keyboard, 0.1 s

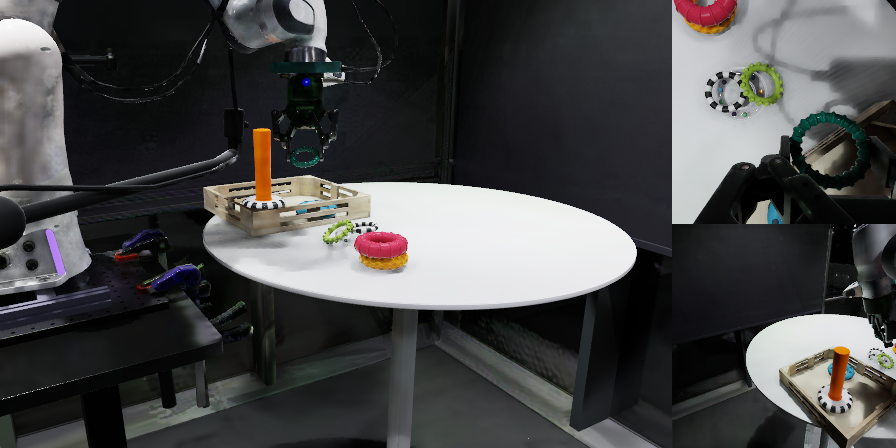R -63 199 1225, 0 94 -35, -100 2 4, 64. Camera 359, 0 27 96, 100 0 0

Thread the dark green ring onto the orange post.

> a13 r13 w21 k4 q4 x41
